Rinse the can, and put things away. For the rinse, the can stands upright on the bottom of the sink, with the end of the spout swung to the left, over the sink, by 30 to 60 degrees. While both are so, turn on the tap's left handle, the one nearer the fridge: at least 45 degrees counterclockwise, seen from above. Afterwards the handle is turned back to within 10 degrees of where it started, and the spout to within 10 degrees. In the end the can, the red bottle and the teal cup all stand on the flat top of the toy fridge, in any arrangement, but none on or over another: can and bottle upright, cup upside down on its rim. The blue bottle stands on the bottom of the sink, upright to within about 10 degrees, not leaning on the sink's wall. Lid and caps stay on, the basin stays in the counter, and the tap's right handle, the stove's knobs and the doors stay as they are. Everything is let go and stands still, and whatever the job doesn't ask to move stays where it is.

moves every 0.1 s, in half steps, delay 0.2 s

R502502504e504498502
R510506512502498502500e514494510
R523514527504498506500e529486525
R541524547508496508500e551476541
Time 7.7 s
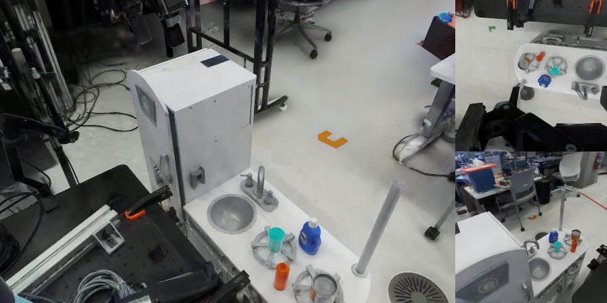C542 R477557367525596486435527571088e389478280

R560536565512494512500e575470560
R582548580514492516500e598466578
R600562590516494518500e622466593
R618580597518494520500e646472605
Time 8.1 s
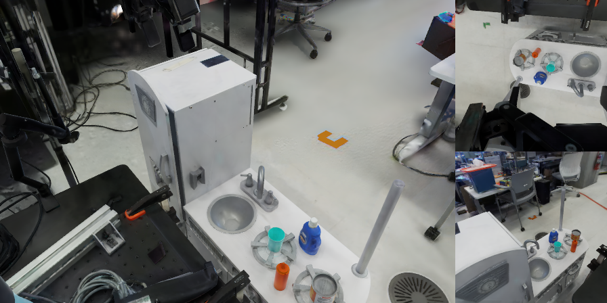C542 R481561372523597490433524570088e394476284

R634598599520496520500e663482614
R648618595520498520500e679498620
R660638588520500518500e691518621
R670660574520502516500e699538619
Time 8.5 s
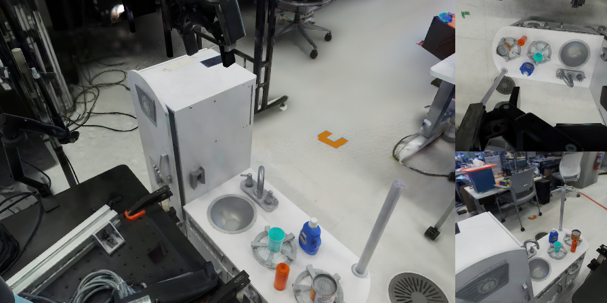C542 R496572383516599498430512570088e411473296

R677682558520506514500e703562617
R677700540518508510500e704586609
R676716518516508506500e700608597
R628658513510506502500e644586567
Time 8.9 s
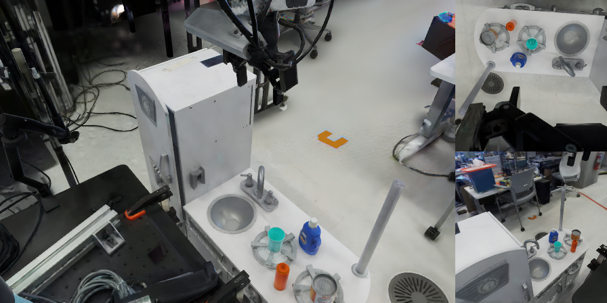C542 R519595390509599507431501573088e436477311

R622666497510506500500e635600557
R618676483508508496500e629614549
R623700457506508494500e631634545
R620726433504510492500e633654539
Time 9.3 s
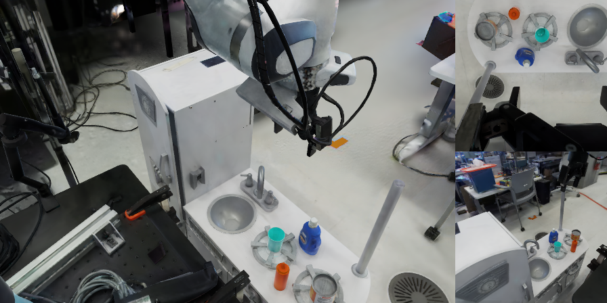C542 R537623389507599512435496576088e460490322

R606734416502508492500e625666531
R588728410500508490500e610668523
R572708410498506488500e590662516
R558684415496504488500e570650510
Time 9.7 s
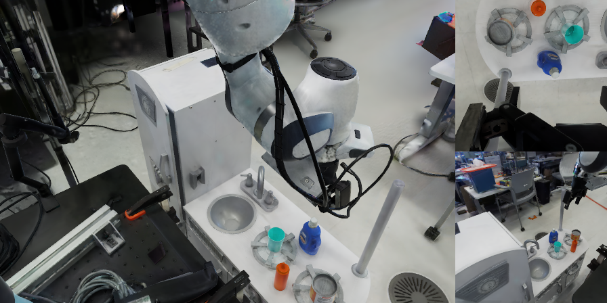C542 R551655376510599512439496579088e477508327

R546656425496502488500e552632505
R535626437496500490500e538612501
R531594451498500490500e526588499
R529560469498500492500e516560500
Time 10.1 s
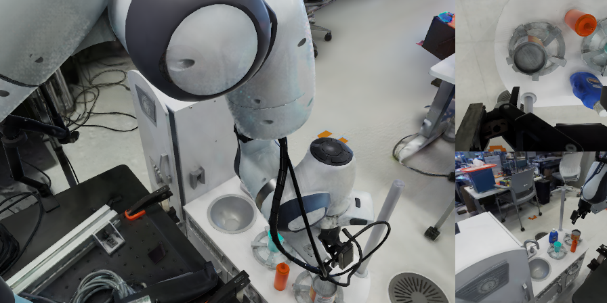C542 R555683361513599509441501581088e487528328

R526530487500500492500e508536500
R526508499500498494500
R522498503
R520496502
